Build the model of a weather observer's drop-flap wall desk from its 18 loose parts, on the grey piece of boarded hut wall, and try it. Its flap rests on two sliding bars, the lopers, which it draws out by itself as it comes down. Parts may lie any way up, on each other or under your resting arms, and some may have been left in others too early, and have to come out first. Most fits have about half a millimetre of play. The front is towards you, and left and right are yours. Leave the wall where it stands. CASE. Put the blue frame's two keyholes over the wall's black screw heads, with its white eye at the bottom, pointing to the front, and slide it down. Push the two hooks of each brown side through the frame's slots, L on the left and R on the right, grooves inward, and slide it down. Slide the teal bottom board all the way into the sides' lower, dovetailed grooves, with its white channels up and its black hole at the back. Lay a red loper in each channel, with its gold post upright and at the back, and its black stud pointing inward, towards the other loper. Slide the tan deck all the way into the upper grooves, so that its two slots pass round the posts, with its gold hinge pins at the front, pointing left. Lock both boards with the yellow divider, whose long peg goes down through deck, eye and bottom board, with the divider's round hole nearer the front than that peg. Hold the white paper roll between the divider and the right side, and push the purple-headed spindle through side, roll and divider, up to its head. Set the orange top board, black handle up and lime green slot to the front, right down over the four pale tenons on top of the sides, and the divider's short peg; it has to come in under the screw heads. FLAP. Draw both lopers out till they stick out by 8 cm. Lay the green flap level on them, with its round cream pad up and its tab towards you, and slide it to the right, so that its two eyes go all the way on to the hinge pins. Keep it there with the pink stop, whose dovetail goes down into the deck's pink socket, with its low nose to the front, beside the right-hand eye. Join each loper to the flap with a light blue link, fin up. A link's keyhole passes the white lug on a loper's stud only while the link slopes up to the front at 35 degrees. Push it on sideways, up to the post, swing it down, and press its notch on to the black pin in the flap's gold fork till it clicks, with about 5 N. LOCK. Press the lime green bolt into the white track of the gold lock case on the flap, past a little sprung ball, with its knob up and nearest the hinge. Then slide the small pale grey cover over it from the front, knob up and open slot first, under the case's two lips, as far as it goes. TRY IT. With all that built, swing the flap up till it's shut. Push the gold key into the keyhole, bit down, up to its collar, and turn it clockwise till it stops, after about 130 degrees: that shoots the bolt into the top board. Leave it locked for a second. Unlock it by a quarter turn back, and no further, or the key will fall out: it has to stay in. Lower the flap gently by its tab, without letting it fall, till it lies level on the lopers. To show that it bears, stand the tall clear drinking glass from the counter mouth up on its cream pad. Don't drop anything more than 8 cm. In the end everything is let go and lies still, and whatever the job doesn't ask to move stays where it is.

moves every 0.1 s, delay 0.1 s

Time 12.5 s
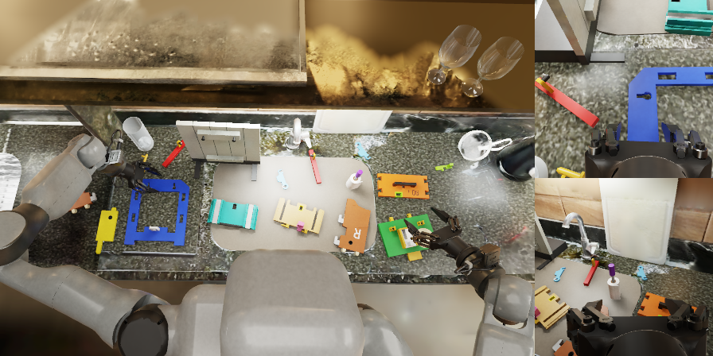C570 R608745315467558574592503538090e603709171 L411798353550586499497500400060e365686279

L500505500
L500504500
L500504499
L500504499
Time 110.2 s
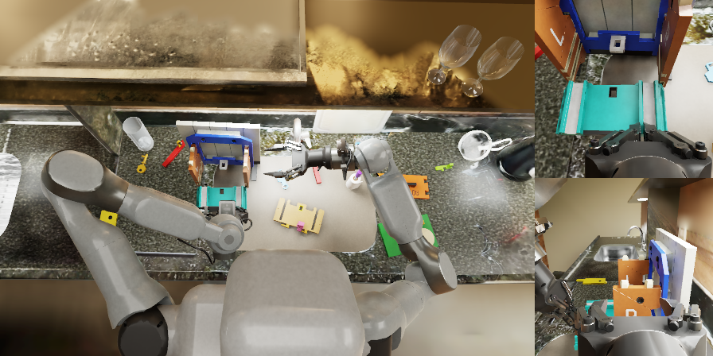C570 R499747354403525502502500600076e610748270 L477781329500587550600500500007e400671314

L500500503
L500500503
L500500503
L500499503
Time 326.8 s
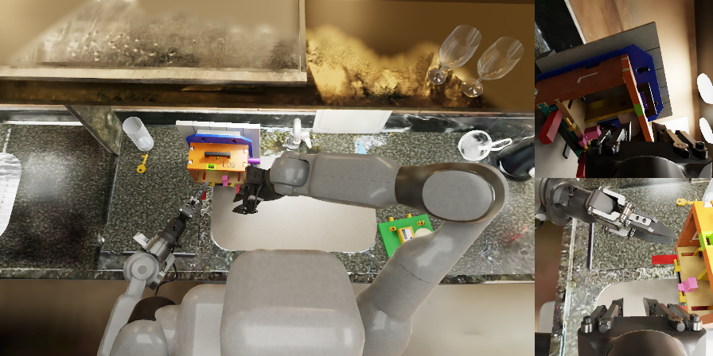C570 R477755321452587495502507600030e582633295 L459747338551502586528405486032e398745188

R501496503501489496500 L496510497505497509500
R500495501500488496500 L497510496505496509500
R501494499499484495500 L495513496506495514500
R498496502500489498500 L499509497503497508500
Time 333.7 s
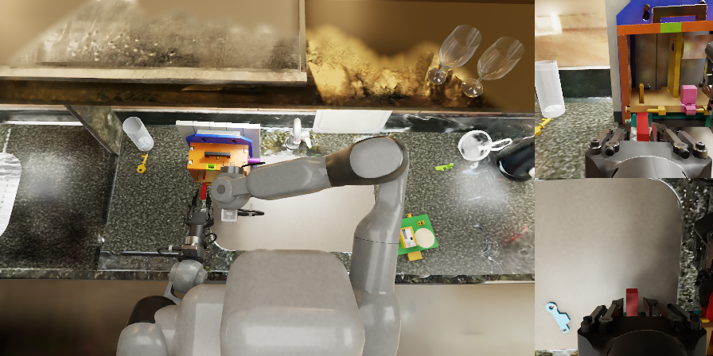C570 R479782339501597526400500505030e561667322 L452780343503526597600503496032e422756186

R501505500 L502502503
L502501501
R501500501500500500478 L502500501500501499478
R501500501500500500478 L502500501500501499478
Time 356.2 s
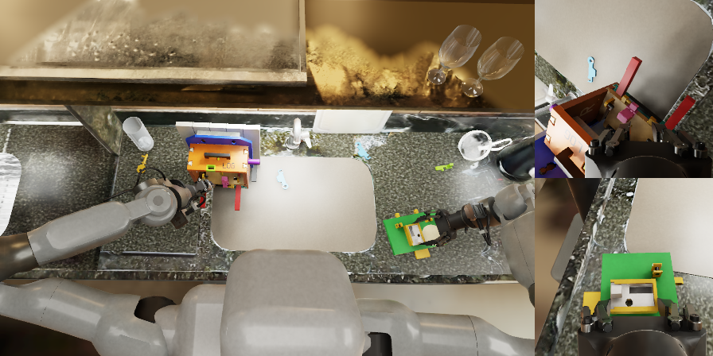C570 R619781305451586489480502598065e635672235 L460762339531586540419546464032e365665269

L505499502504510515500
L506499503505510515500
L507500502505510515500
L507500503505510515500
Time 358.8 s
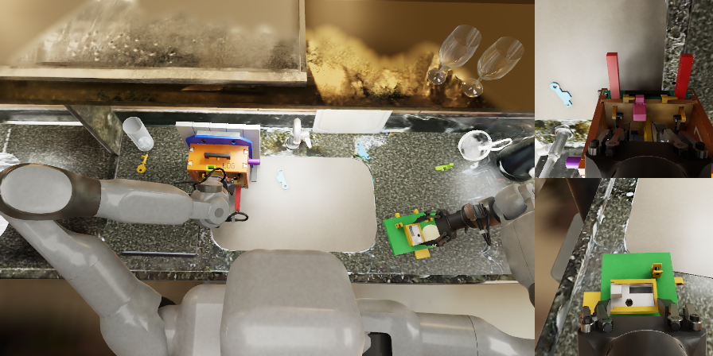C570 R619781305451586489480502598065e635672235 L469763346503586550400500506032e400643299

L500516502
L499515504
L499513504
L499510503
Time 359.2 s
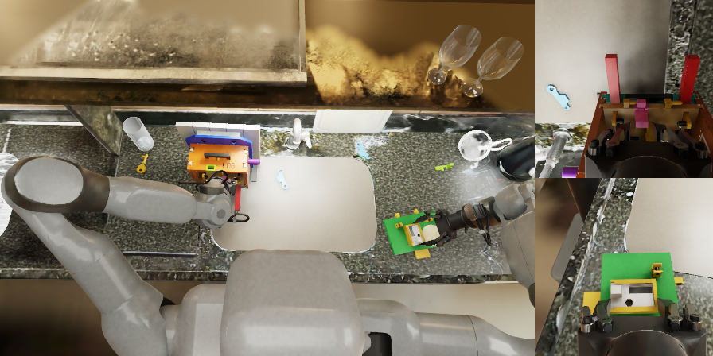C570 R619781305451586489480502598065e635672235 L469768347503586551400500506032e402646302

L499508502
L499507502
L499506501
L499505501
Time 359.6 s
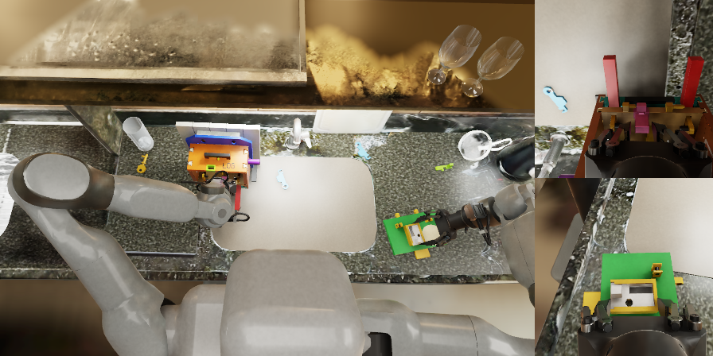C570 R619781305451586489480502598065e635672235 L469771348503586551400500506032e403648304

L499505501
L499506502
L499505501
L499502501
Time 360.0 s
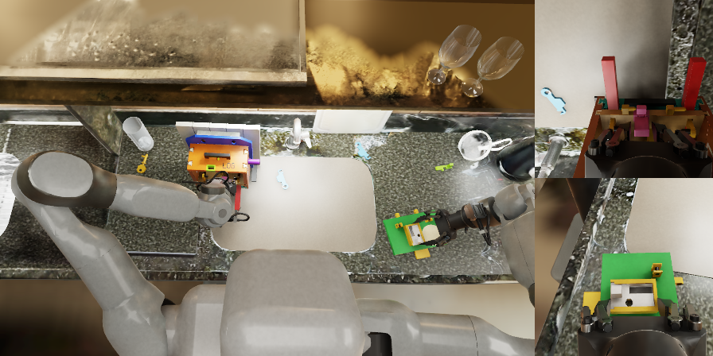C570 R619781305451586489480502598065e635672235 L469773349503586551400500506032e404649306

hold
L500501500500499500478
L500501500500499500478
L499500500500500500485
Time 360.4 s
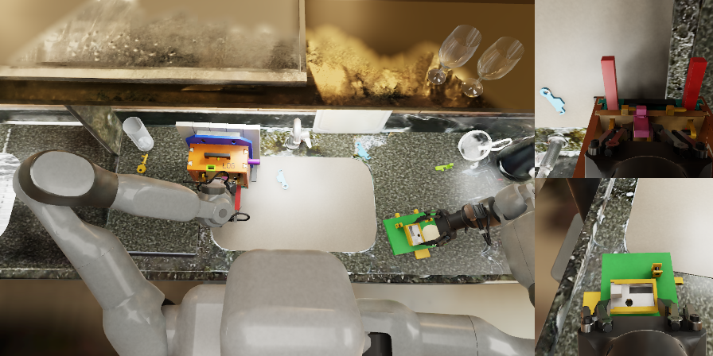C570 R619781305451586489480502598065e635672235 L469774349502586551400499506022e404649306

L500500500500500500490
L500500500500500500490
L500500500500500500490
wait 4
L500499500
hold
L500498500
L500497500
L500496500
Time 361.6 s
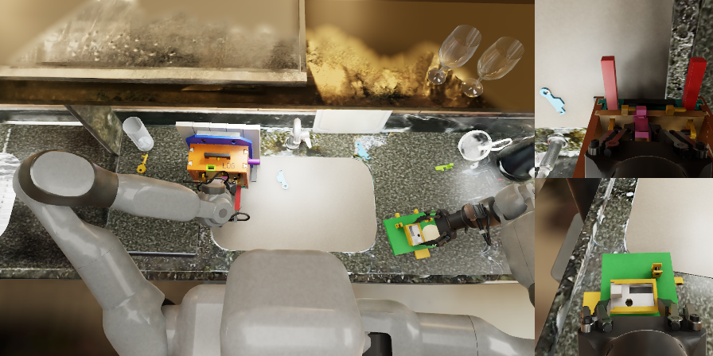C570 R619781305451586489480502598065e635672235 L469774349502586551400499506020e404649306

L500495500
L500494500
L500494500
L500496500
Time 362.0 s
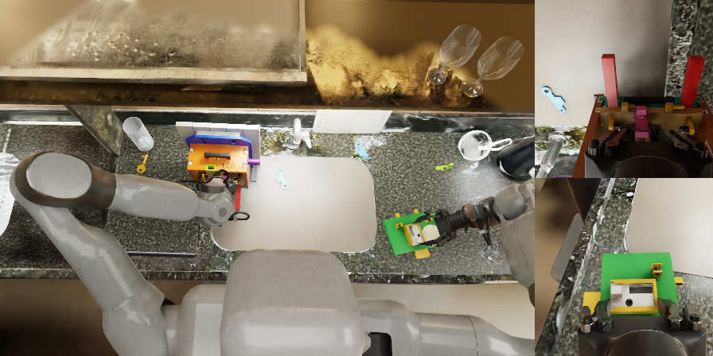C570 R619781305451586489480502598065e635672235 L469772349502586550400499506020e403648305

L501496500
L500495500
L500494500
L500494499
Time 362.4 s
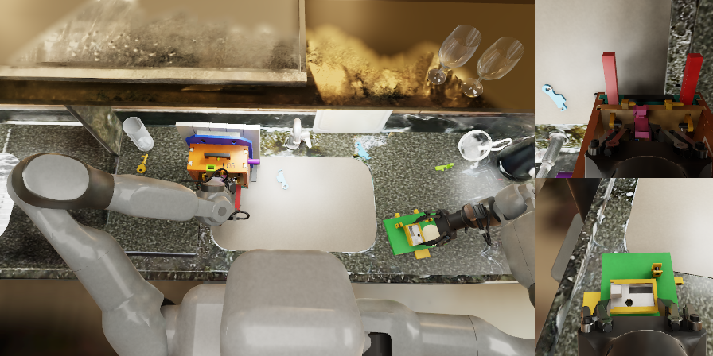C570 R619781305451586489480502598065e635672235 L469771349502586550400499506020e403647304

L501494499
L501494500
L500496500
hold
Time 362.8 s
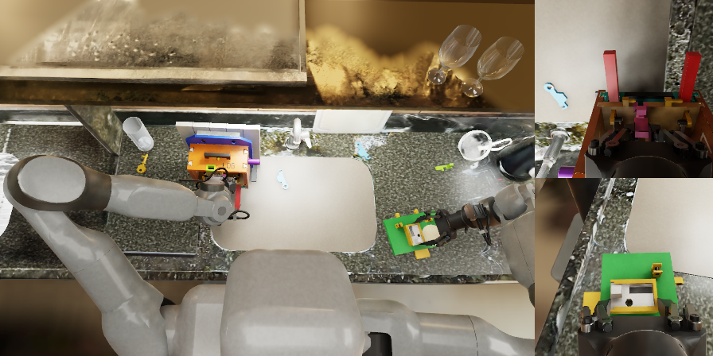C570 R619781305451586489480502598065e635672235 L469769349502586550400499505020e402646302

hold
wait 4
L489493494498501499490
L478486487496503497490
L476486487496502497490
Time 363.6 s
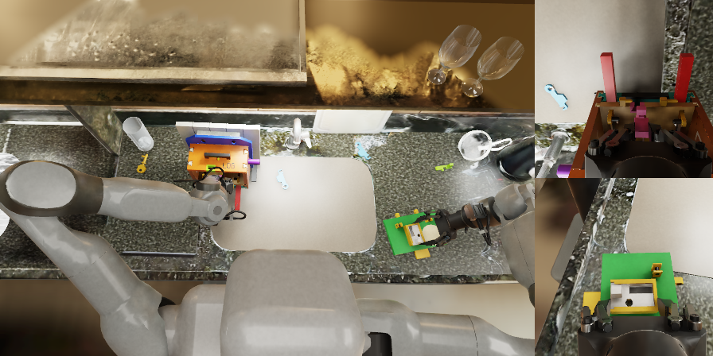C570 R619781305451586489480502598065e635672235 L466766347504587548400501507020e397645298

L474488488496502499490
L471487489497504500490
L474488492498503500490
L472491494499502500490
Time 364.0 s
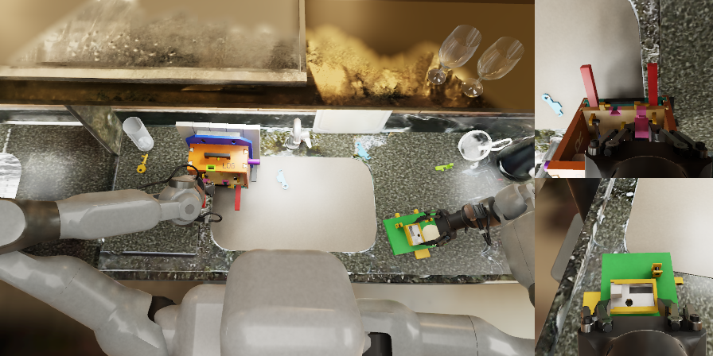C570 R619781305451586489480502598065e635672235 L455761342508590543401503512020e382645280

L468491497500503501490
L471493497500502501490
L471495504502502500490
L470497508503502500490
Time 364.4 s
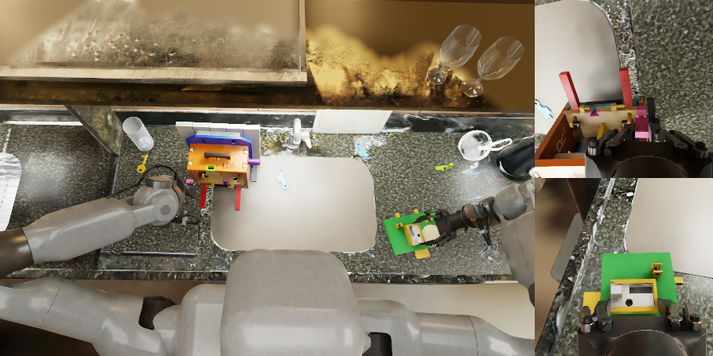C570 R619781305451586489480502598065e635672235 L443757341508590543401501517020e371650265

L472498508503501500490
L484499505
L488500506501500497490
L487499509501500496490
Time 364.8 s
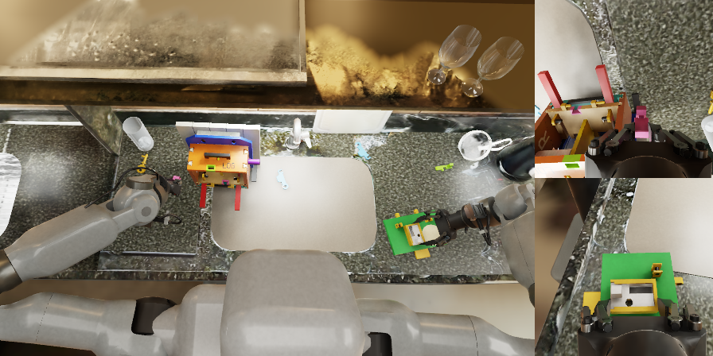C570 R619781305451586489480502598065e635672235 L435757343510588546402501520020e364658254

L486499509501499496490e494509485
L489499508502500497490e498502488
L490500505
L492501504500499499490
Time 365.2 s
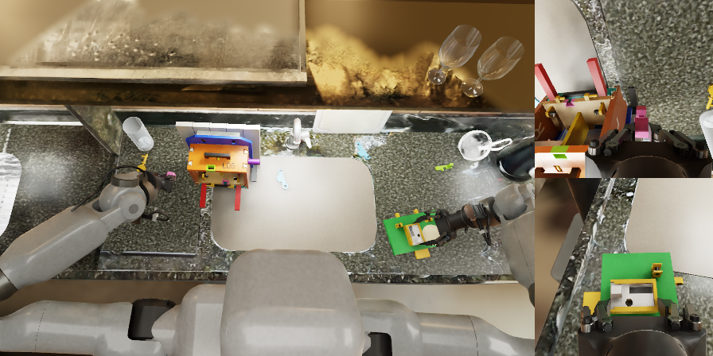C570 R619781305451586489480502598065e635672235 L430756346515587548402505520020e362663248

L494500504501500498490
L494500503
L494501503e503491498
L494500503500500499490e505486499
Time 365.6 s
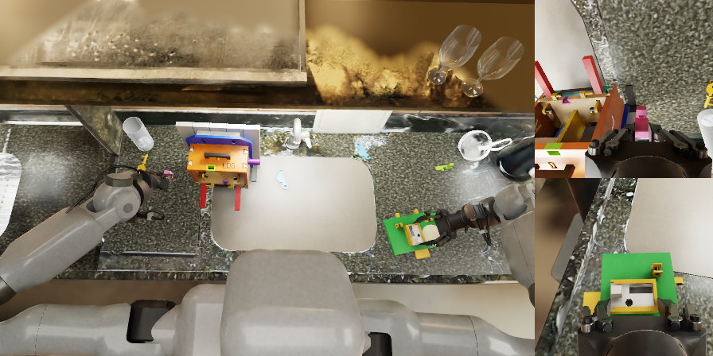C570 R619781305451586489480502598065e635672235 L429756348517586549402507521020e361664245

L493501503
L495501502
L497500502
hold
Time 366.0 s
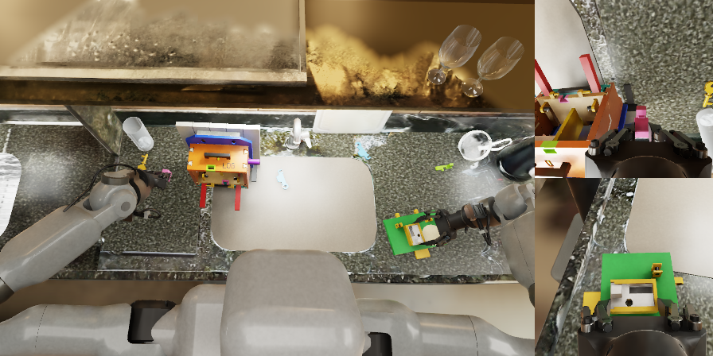C570 R619781305451586489480502598065e635672235 L427756348517586549403508521020e362661245

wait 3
R491502503500502502490e501504500
R468507511500505507490e503514499
R434512522501509514490e506528500
R402512531501511520490e507541503
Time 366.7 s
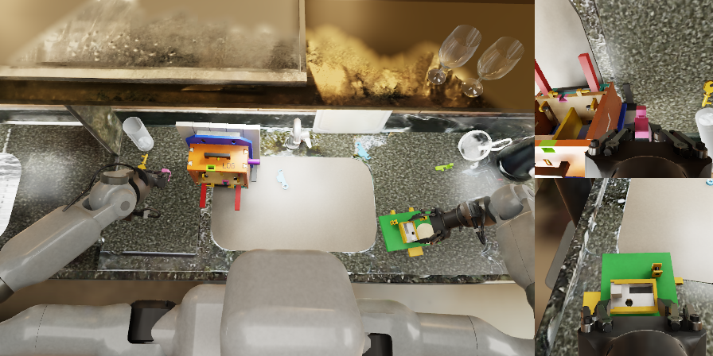C570 R611782309445583492487501599065e636675235 L427756349517586549402508521020e362661245

R379504536499510523490e506550511
R362492537497507524490e504553522
R354479530495503523490e500551534
R356470515493499519490e496544543
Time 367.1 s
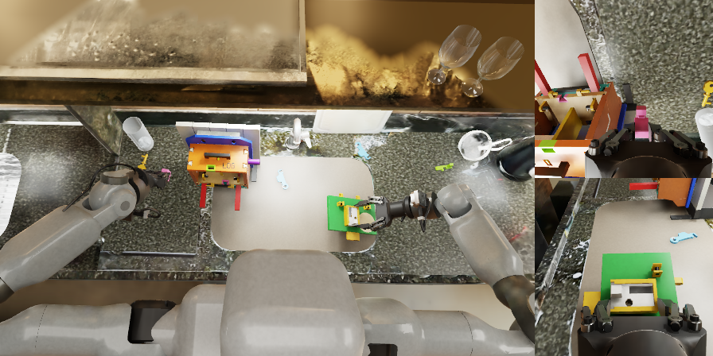C570 R564783322423563500503504600065e637693241 L427756349517586549402508521020e362661245

R368466498492494513490e493534549
R386466482492491508490e490523551
R410470475494490503490e489513547
R437479473496490500490e490506538
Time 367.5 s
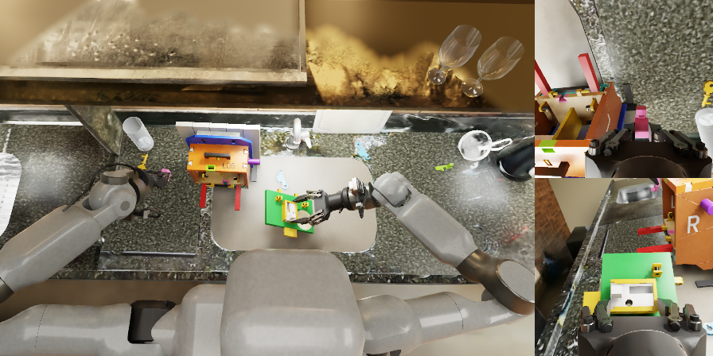C570 R516772320414551489498518598065e635705257 L427756349517586549402508521020e362661245

R463487481498493500490e493502525
R484495492499497500490e497501511
R495499498
R498500499
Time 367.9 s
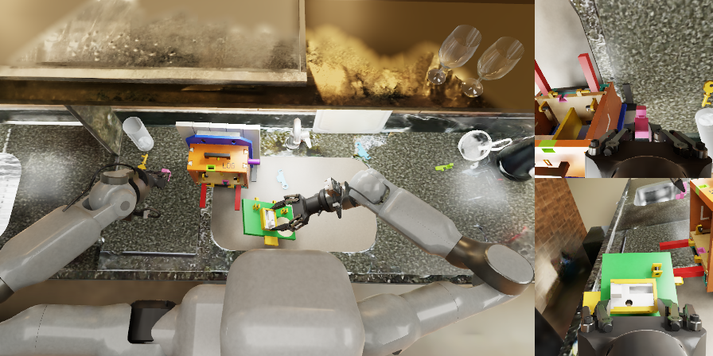C570 R503768314416550481491521597065e632706266 L427756349517586549402508521020e362661245

R498500499
R498500499
hold
R494496501e499500504
R478487505500500503490e494501516
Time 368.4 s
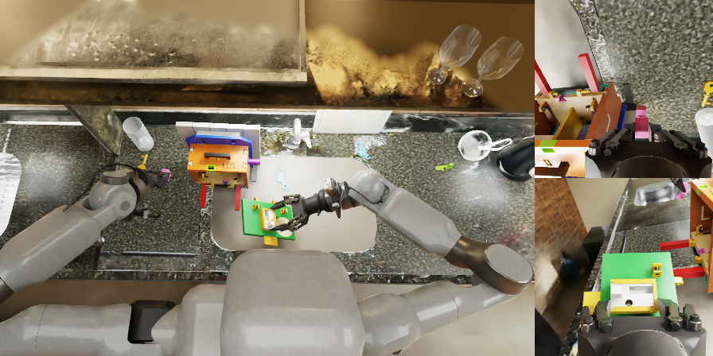C570 R503768314416550481491521597065e632706268 L427756349517586549402508521020e362661245

R458475510500500505490e488500533
R441467510499498505490e479496549
R430462506499497504490e470487561
R425464501499496500490e461475568
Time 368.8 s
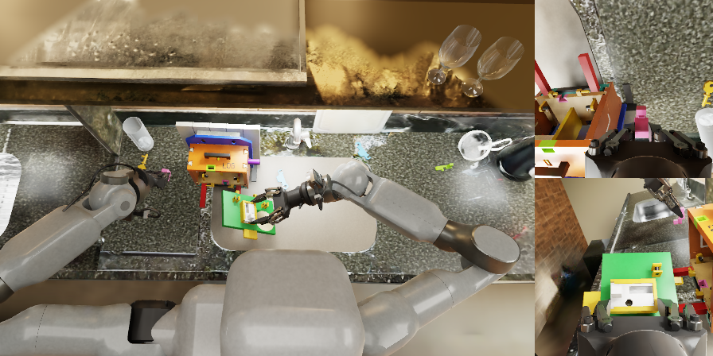C570 R485758318412544481491523597065e625704281 L427756349517586549402508521020e362661245

R428474493499495495490e452460569
R436485488501495489490e444446564
R450501486503496482490e438434553
R465513489505498479490e435427539
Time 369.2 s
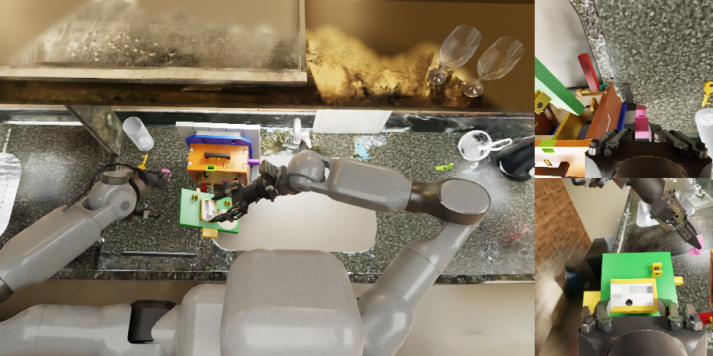C570 R458749316418552477491528596065e607688305 L427756349517586549402508521020e362661245

R482523495508500477490e435426524
R498528503510501476490e439431511
R508525508510502478490e446441502
R511519512509502483490e458455497
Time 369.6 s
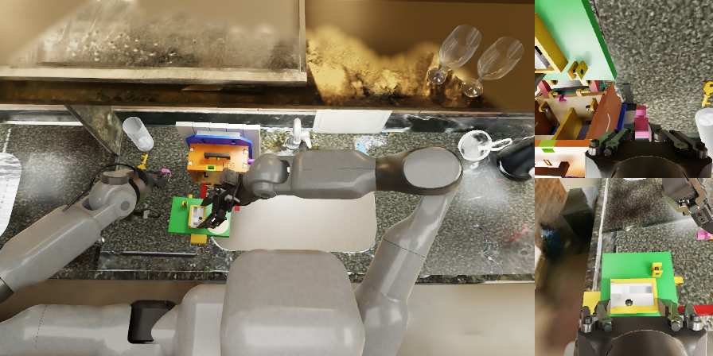C570 R452759315438577485501520598065e584663314 L427756349517586549402508521020e362661245

R508511510506501489490e474473496
R504504506503501495490e489489498
R500500504
R500499502
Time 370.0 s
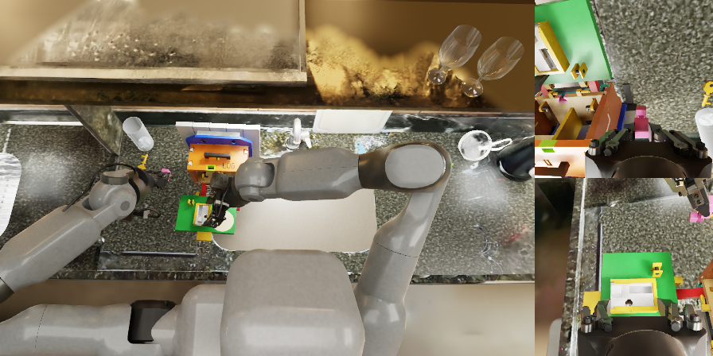C570 R455763317449585491505513599065e574652313 L427756349517586549402508521020e362661245

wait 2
R500500502
hold
R500503504
R500506506
R500507505e491493499
R500507504e490490497
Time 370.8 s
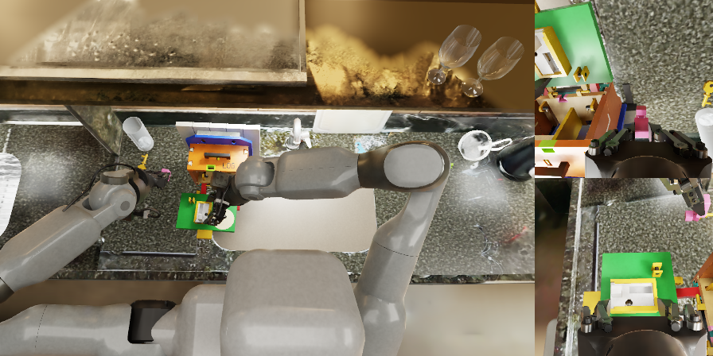C570 R455764319449585492506513599065e573652313 L427756349517586549402508521020e362661245

R501506505501499500490
R500505504
R500505503
R500505503e494497500
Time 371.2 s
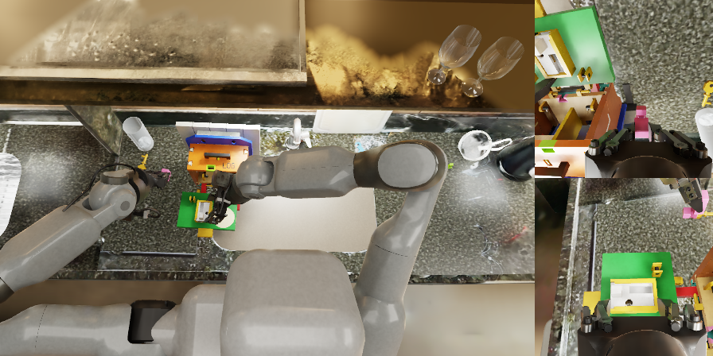C570 R455766321448585492505512599065e571650313 L427756349517586549402508521020e362661245

R499504503e494496499
R500504503
R499503503
R500504503
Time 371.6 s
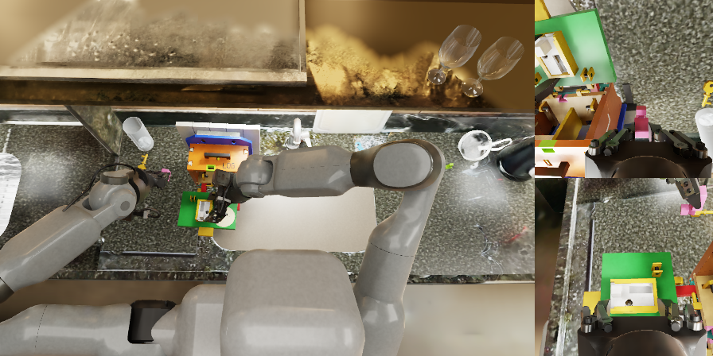C570 R455768322448585492505512599065e569650313 L427756349517586549402508521020e362661245

R500503501
R500502502
R500502503
R500502504
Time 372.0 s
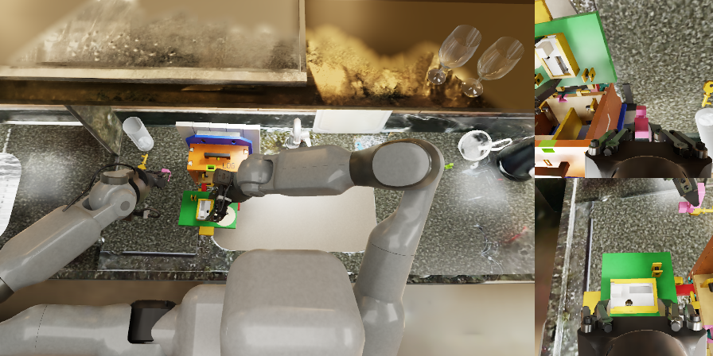C570 R456769323449585492505512599065e569650314 L427756349517586549402508521020e362661245

R500503504
R500502504
R500501501
hold
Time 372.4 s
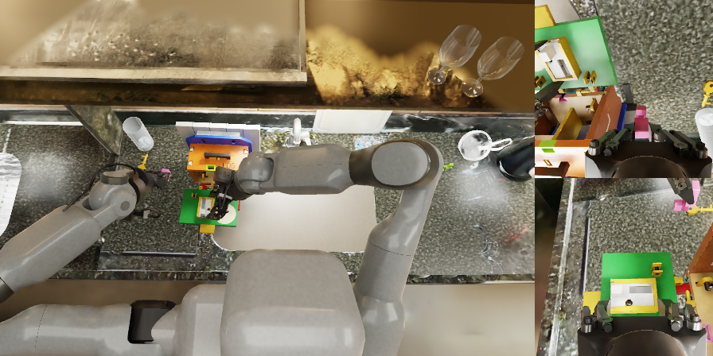C570 R456770324449585492505512599065e569651314 L427756349517586549402508521020e362661245

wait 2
R500501501
R501502503
R502503505
R502502505
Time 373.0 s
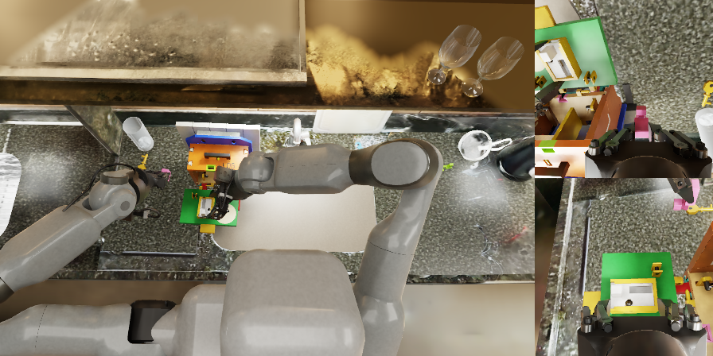C570 R456770325448585492505512599065e569651314 L427756349517586549402508521020e362661245

R501501503
R501501504499500500490
R501501505
R502502506
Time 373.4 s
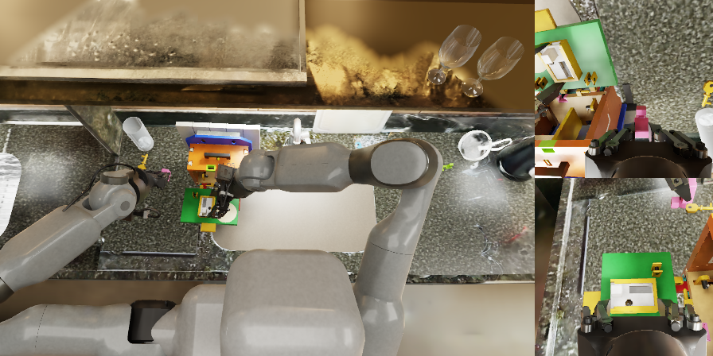C570 R457771326448585491504513599065e569652314 L427756349517586549402508521020e362661245

R502502504
R502502502
R502500502
R503500501
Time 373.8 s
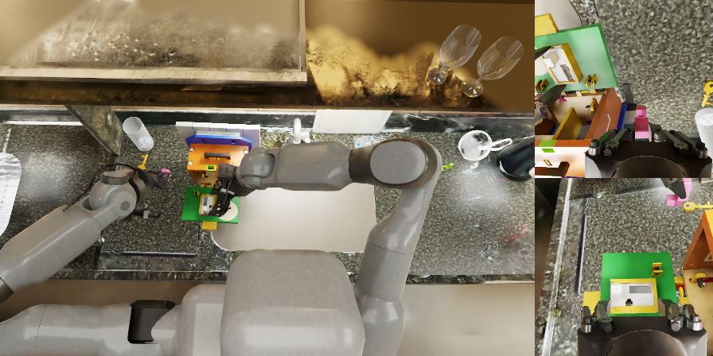C570 R457772327449585491504513599065e569652315 L427756349517586549402508521020e362661245

R503500501
R503500500
R503500500
R504500500
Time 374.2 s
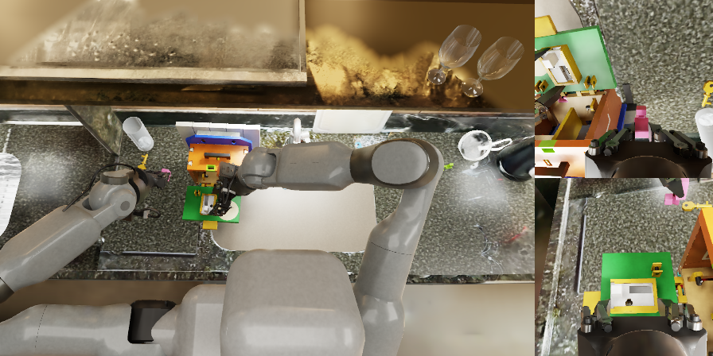C570 R458772328448585491505513599065e570652314 L427756349517586549402508521020e362661245

R504500500
R504500499
R503501499
R503501500
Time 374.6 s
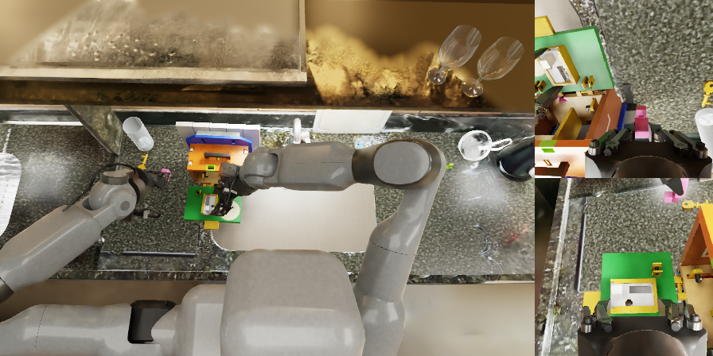C570 R459772327448585491505513599065e571652314 L427756349517586549402508521020e362661245

R504500500
R504501500
R504501499
R505501500
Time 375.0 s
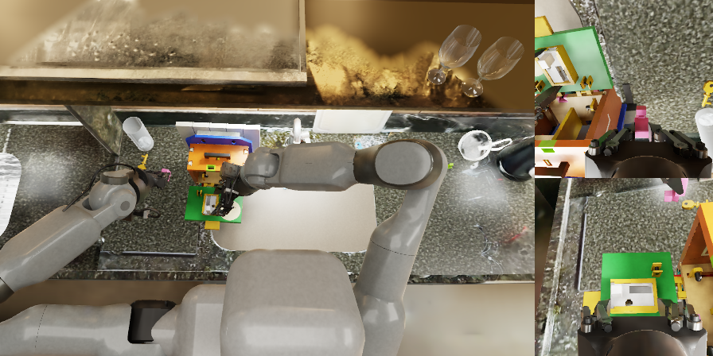C570 R460771327448585491505513599065e571652314 L427756349517586549402508521020e362661245

R507501500499500499490
R506501500e500496498
R505501500
R504502500
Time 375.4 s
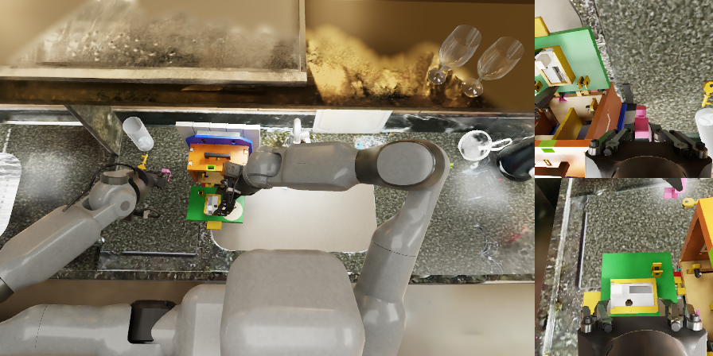C570 R461771327448585490504514599065e572652313 L427756349517586549402508521020e362661245

R504502500
R504502500
R505502500
R505502500
R505502500
R504502500
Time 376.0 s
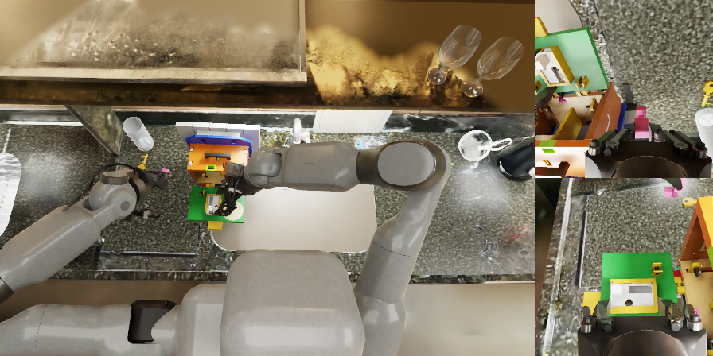C570 R462771327448585490504514599065e572651313 L427756349517586549402508521020e362661245

R503502500
R503502500
R503502500
R503502500
R502502500
R502501500
hold
R502500499
R502500499
R502500500
hold
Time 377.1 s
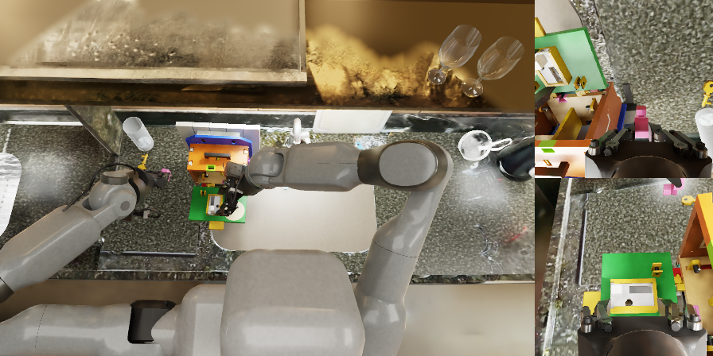C570 R463771327449585490505514599065e573651313 L427756349517586549402508521020e362661245

R501500500
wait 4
R501501499502500500490
R500503499504500500490
R500504499505500500490
R500504499505500500490
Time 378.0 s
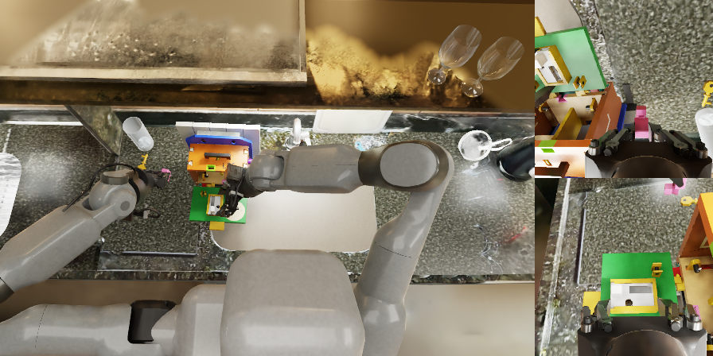C570 R463772327449586493505510599065e573651313 L427756349517586549402508521020e362661245

R499504499505500500490
R499504499506500500490
R499503499504500500490
hold
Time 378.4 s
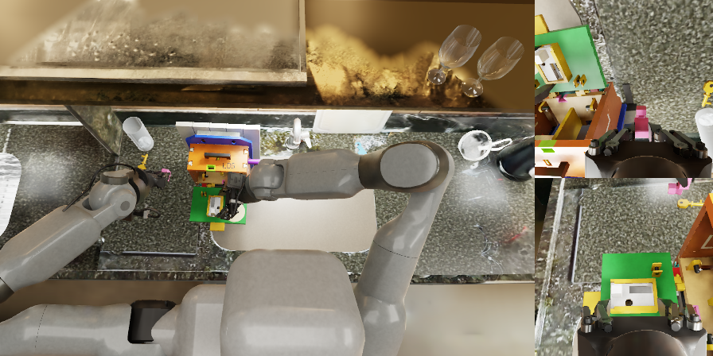C570 R463773327448586500505503600065e573650312 L427756349517586549402508521020e362661245

hold
hold
R499501500500500500514
R499501500500500500509
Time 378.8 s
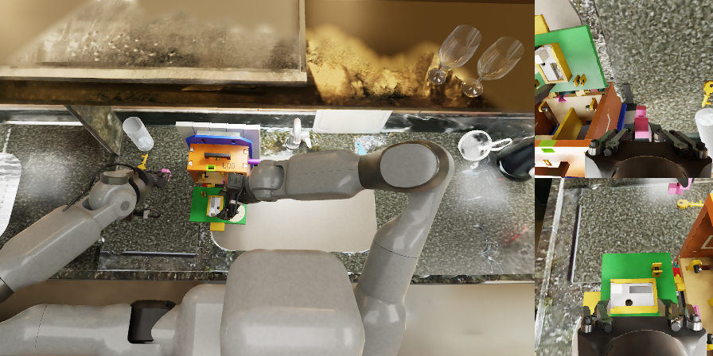C570 R463774327449586500505503600065e573650312 L427756349517586549402508521020e362661245

R498500500500499500506
R497498500
R497498501
R498498500
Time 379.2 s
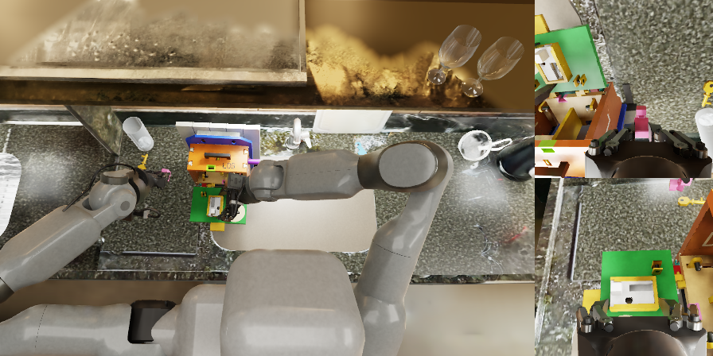C570 R463774327449586500504503600073e573650312 L427756349517586549402508521020e362661245

R501491500
R504484500
R509469501
R513459500
R508458494
